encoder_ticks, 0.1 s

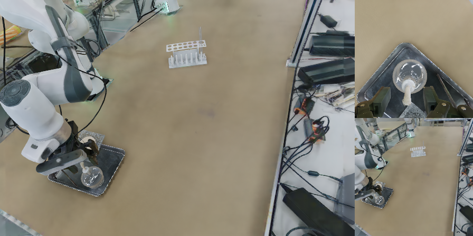R joints -24 18 -25 -122 10 137 -12, 377 -427 101, -1 1 -100, -68 -73 0, 53. Camera 883 -588 737, -34 56 -75, 91 41 -11
1774,2248,1764,662,2166,3608,1912,53

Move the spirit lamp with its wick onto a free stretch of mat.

1765,2270,1772,669,2182,3633,1891,52
